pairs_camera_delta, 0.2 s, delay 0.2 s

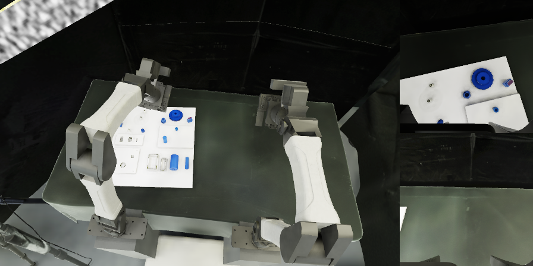R 238 -45 797, 3 -32 95, 100 9 -1, 72. L -167 -92 922, 10 1 99, 97 23 -10, 57. Camera 899, 3 -51 -86

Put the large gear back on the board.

R: position x=+0 y=+0 z=+0 rotation rx=+0.0 ry=+0.0 rz=-0.1 grip=+2 | L: position x=-52 y=+6 z=-65 rotation rx=+10.4 ry=-2.1 rz=-6.0 grip=+9
